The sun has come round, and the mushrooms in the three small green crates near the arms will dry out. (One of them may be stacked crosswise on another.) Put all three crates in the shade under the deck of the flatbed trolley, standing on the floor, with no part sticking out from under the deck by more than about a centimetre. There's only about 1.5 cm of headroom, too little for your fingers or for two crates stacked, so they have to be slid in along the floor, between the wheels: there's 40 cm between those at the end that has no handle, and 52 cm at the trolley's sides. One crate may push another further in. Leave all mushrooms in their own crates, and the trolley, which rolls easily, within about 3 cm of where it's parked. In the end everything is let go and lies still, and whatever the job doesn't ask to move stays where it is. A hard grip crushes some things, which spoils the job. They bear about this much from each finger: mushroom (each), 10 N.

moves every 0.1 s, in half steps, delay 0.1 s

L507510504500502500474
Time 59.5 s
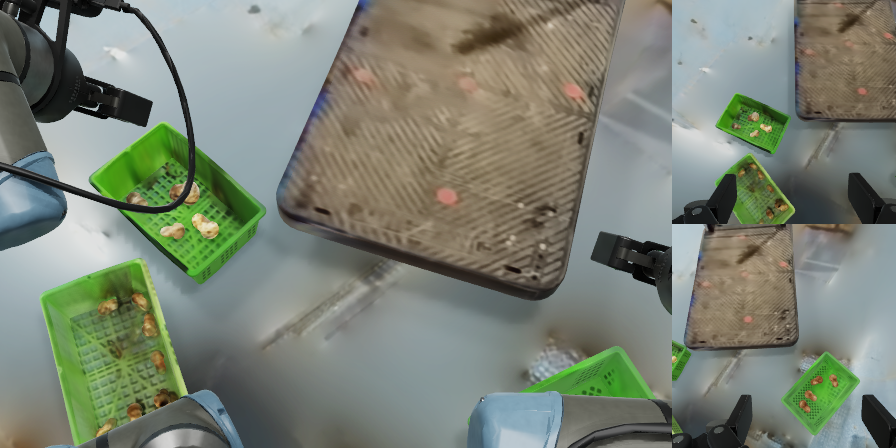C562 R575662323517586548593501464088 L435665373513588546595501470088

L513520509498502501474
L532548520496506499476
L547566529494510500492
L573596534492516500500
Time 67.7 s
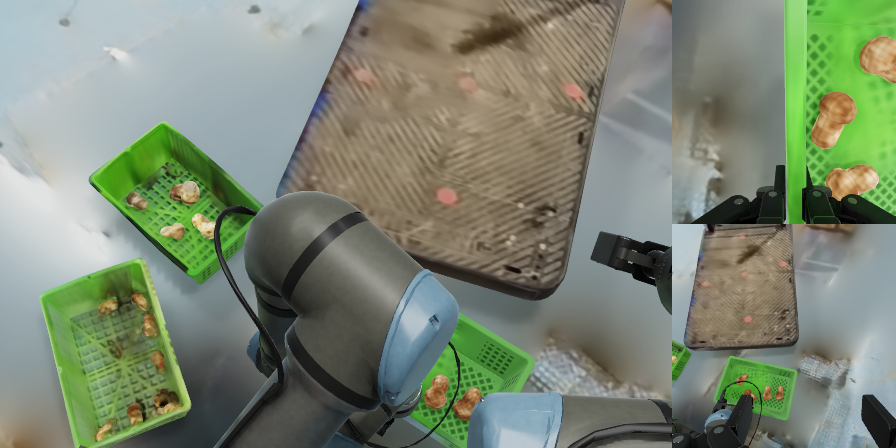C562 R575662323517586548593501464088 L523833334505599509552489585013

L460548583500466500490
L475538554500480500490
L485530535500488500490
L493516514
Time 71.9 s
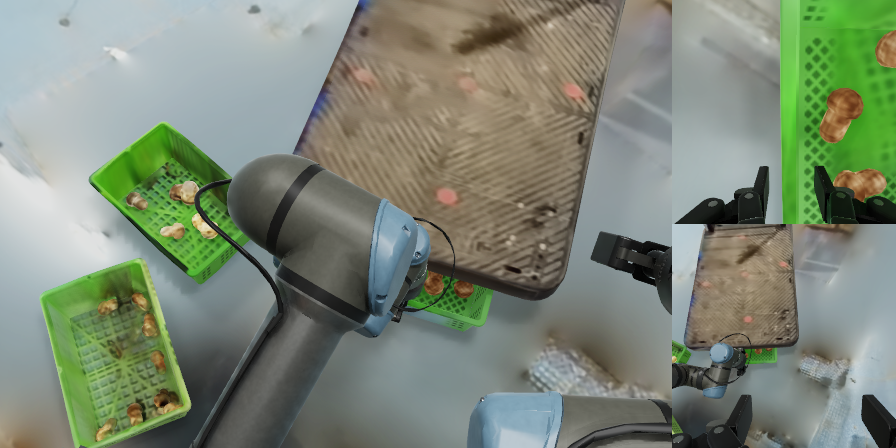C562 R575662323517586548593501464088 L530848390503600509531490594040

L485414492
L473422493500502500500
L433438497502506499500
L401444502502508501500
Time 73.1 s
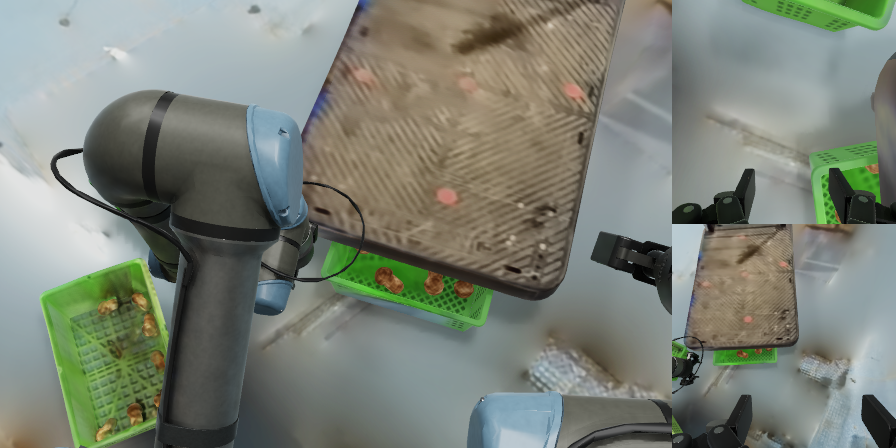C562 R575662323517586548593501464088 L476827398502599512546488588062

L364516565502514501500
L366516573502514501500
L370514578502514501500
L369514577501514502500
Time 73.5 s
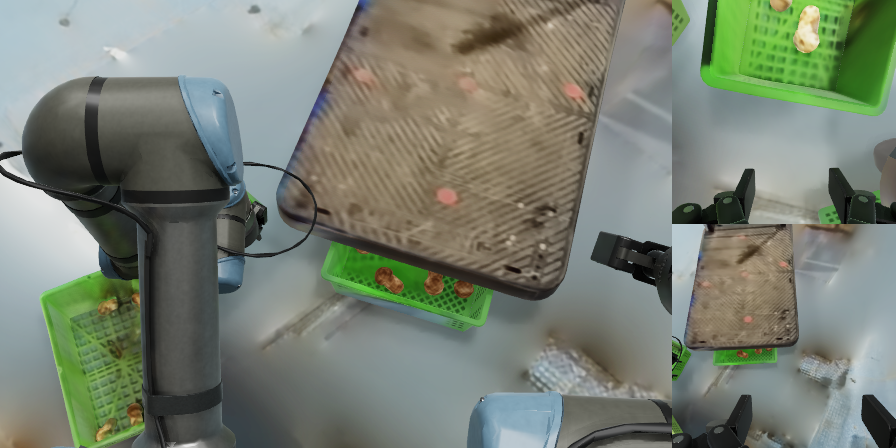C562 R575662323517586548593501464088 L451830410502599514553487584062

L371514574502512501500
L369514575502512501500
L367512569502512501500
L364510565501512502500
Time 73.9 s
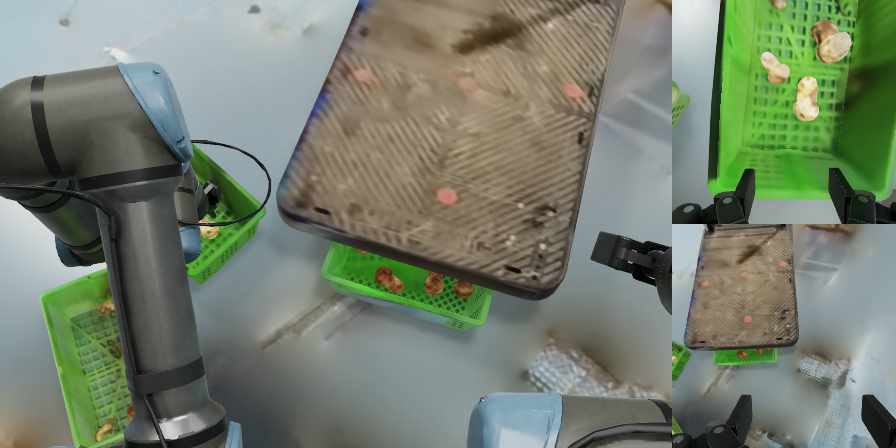C562 R575662323517586548593501464088 L427832424502599516560486579062

L361508554501512502500
L359506546502512501500
L375504527502510501500
L392502514502508499500
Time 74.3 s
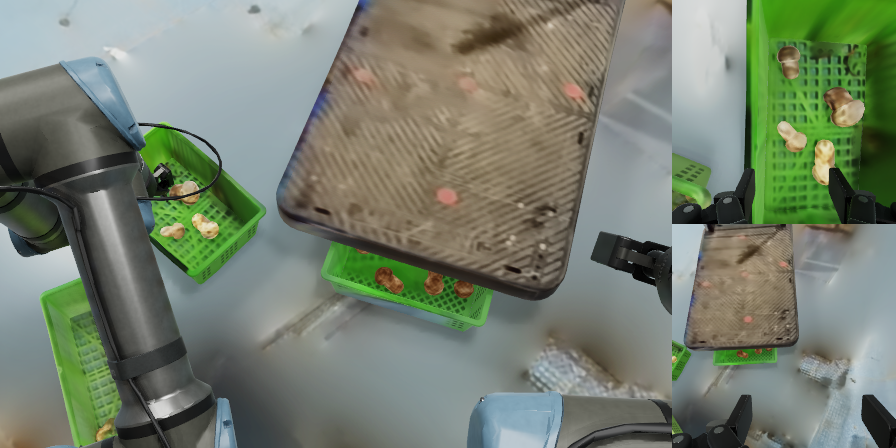C562 R575662323517586548593501464088 L402833434502599517566486574062

L430502500
L451502496
L482502494
L491502498
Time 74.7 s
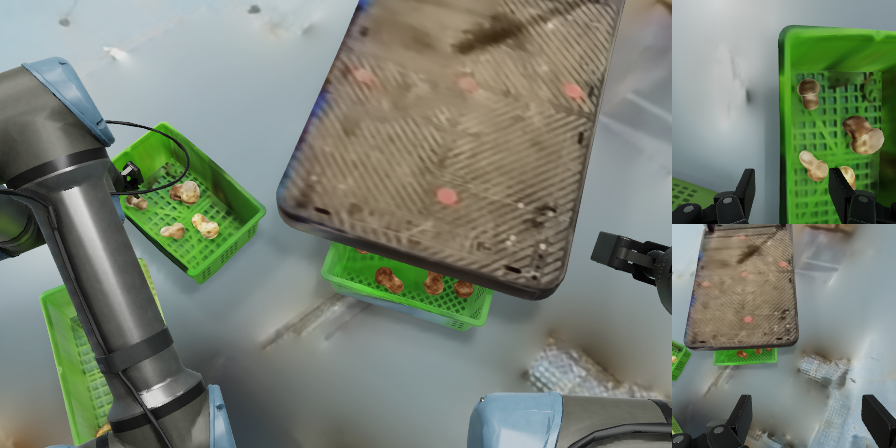C562 R575662323517586548593501464088 L389833435502598518568486572062

hold
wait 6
L505508497500502500500
L509516494498502499500
L518538489497502495500
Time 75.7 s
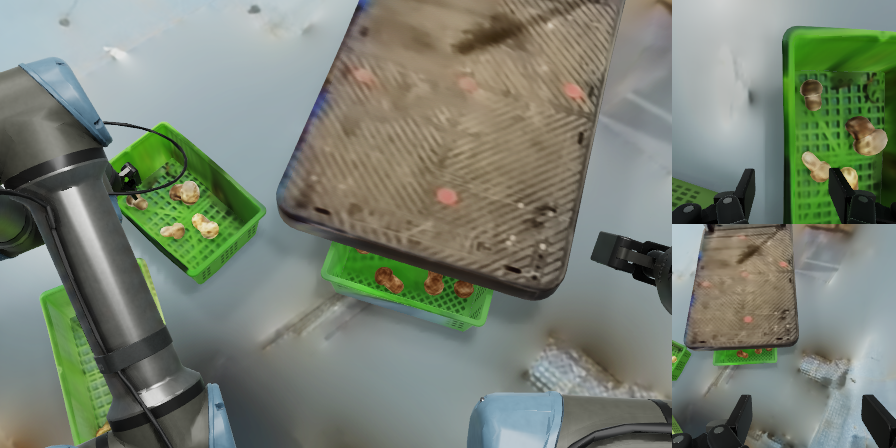C562 R575662323517586548593501464088 L389834435503598517568486572062

L524552487494502491500
L525558487494502491500
L522552490494502493500
L519548493495502495500
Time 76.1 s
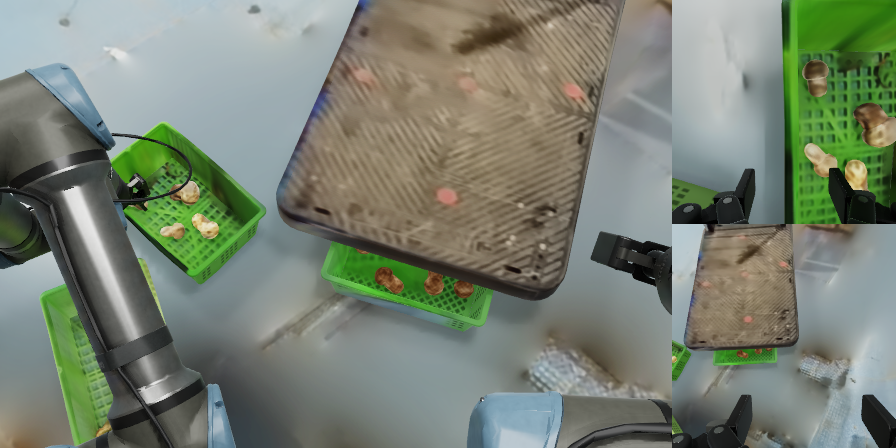C562 R575662323517586548593501464088 L393843432507599514568485571062

L517546495
L512538497497500497460
L510530497499500498460
L504514501499500498460
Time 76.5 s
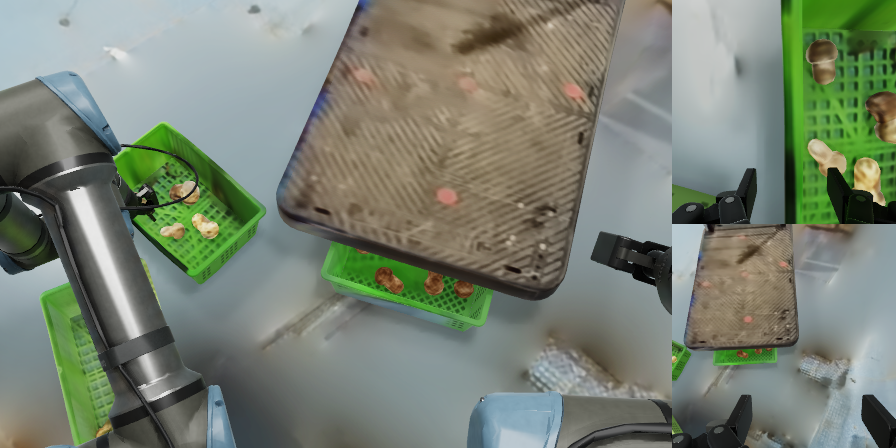C562 R575662323517586548593501464088 L395850431510599511569485571051

L502506499500500500460
L501500502500500500473
L500500500500500500483
L500500500500500500487
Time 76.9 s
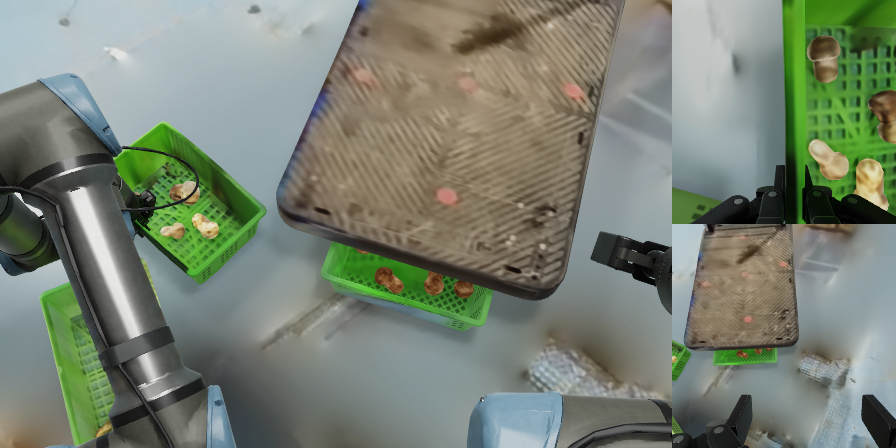C562 R575662323517586548593501464088 L396852431510599511569485571013

L502500499500500500487
L502486499500500500487
L500474500
L502440499
L502414501500496500490
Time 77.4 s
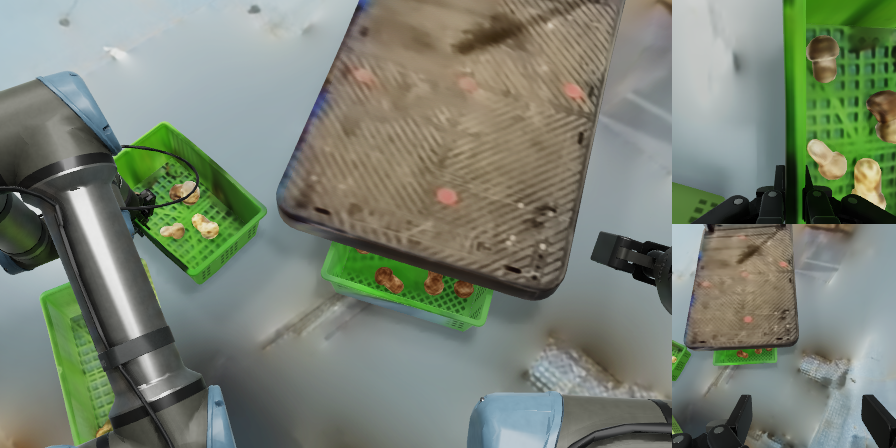C562 R575662323517586548593501464088 L396849431510599511569485571013

L510376491500488500490
L516360483500482500490
L523352463501472502490
L526356452501466502490
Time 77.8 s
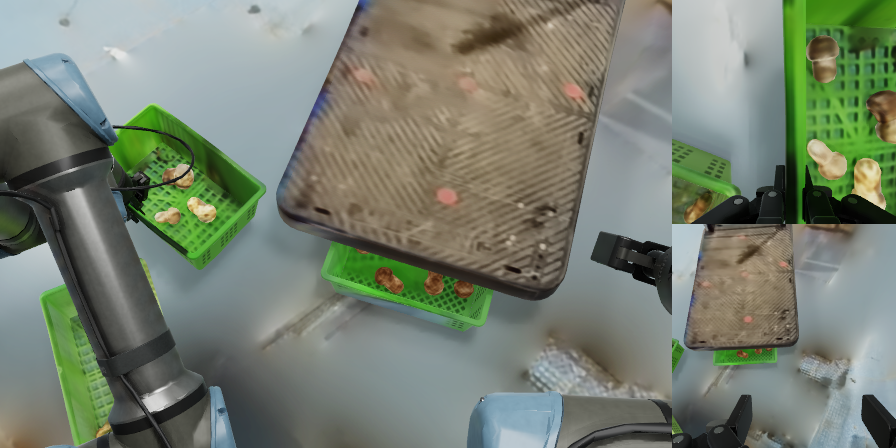C562 R575662323517586548593501464088 L398828428510599511563485577013

L535366429501458502490
L538374419500456500490
L554398401500458500490
L563414396500460500490
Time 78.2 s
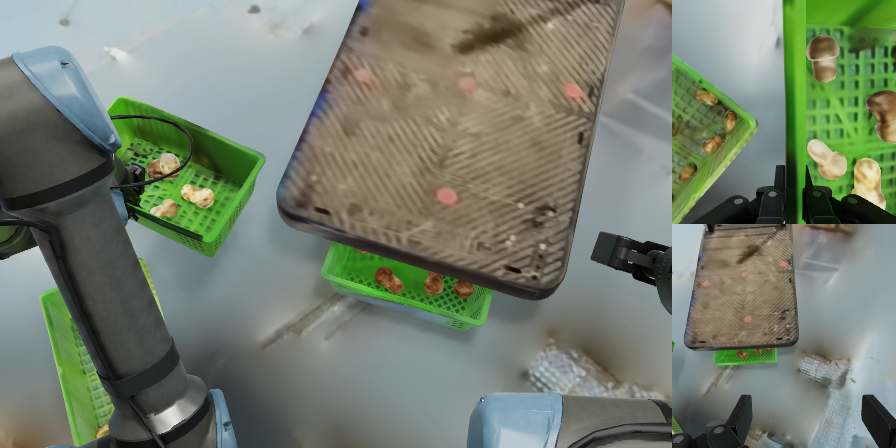C562 R575662323517586548593501464088 L405805415506599513541486590013

L586446390499470502490
L598466395499478502490
L617494402501494502490
L621506412500504500490
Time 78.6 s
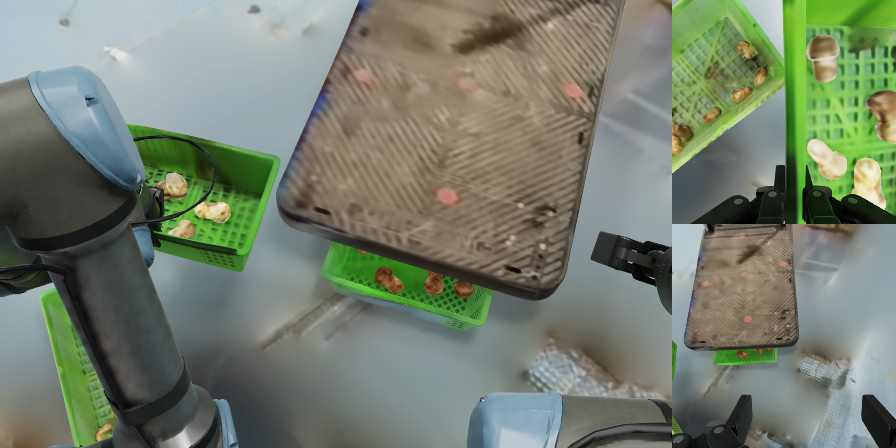C562 R575662323517586548593501464088 L421795395503599512524487596013

L628518420500512500490
L628524422500516500490
L628528422500516500490
L627530418498516501490
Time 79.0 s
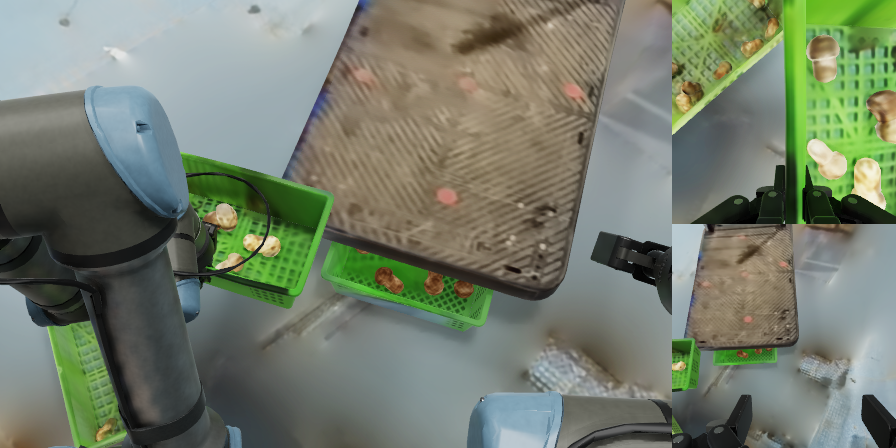C562 R575662323517586548593501464088 L444799380504599512531487594013

L624530413498514501490
L620530408501512502490
L612532402500504500490
L609536398
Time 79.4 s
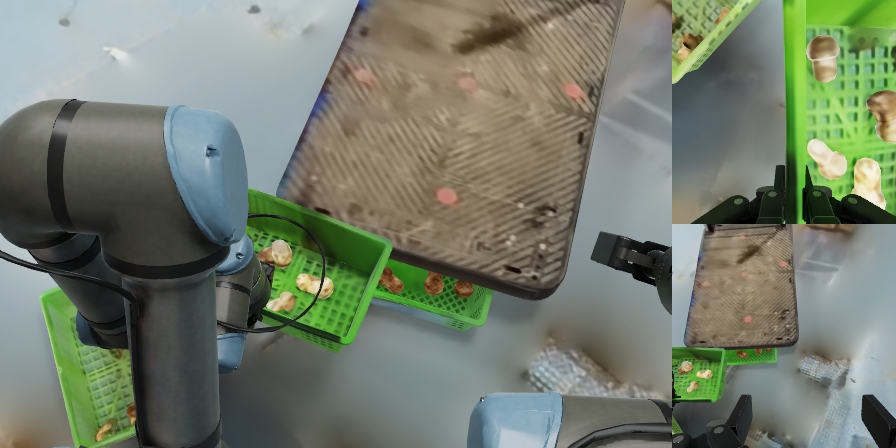C562 R575662323517586548593501464088 L467804364505599511539488591013

L602546396498494501490
L601556396499490502490
L595572406499488502490
L594584417500488500490
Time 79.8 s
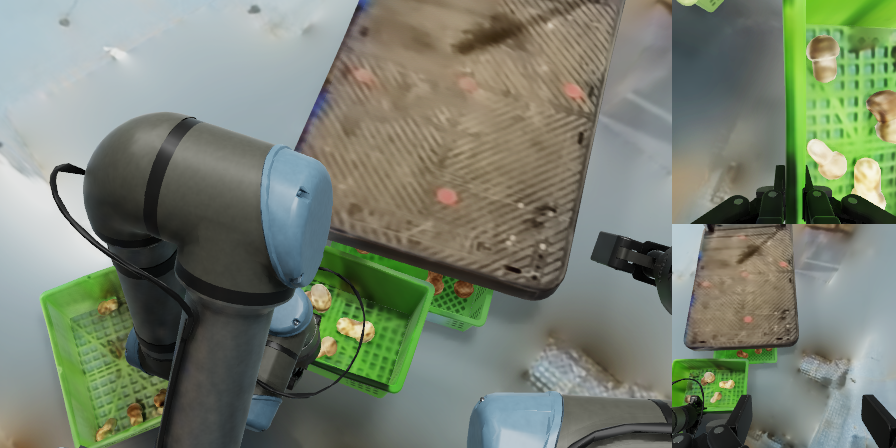C562 R575662323517586548593501464088 L486813345504599510535489593013

L592598434500492500490
L593606444500494500490
L579600462
L564590470500502500490
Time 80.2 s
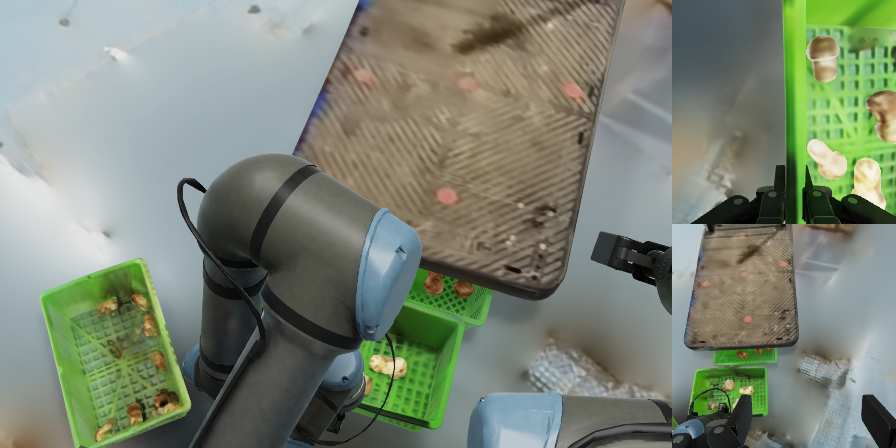C562 R575662323517586548593501464088 L503831333503599510531490595013

L538562486
L523544494
L508518500
L504508501
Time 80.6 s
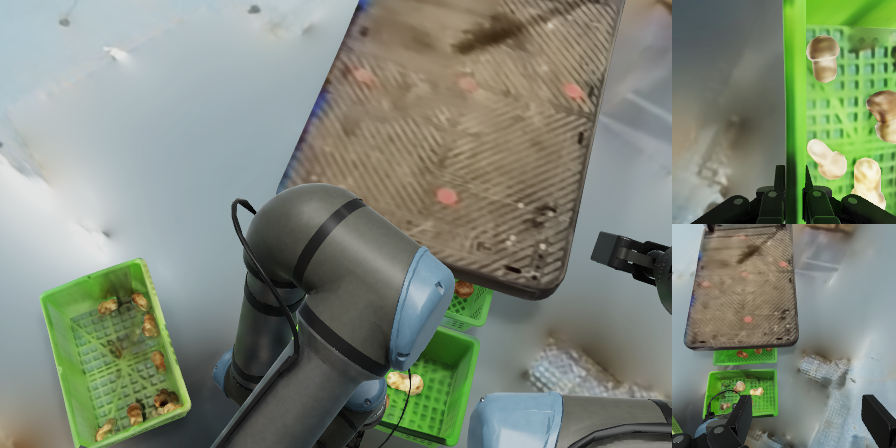C562 R575662323517586548593501464088 L510842330503600509532490594013

hold
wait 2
L499510504
L499522504
L500534506
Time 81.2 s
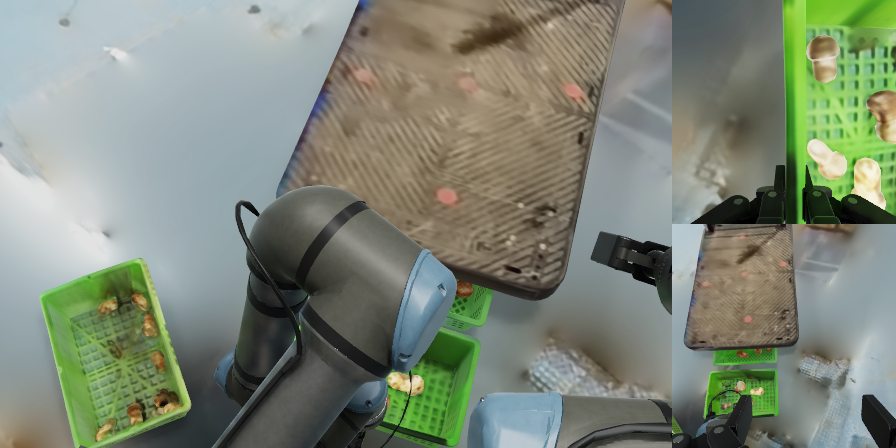C562 R575662323517586548593501464088 L510844330503599510532490594013

L503536510
L507528525
L510520537
L512508546
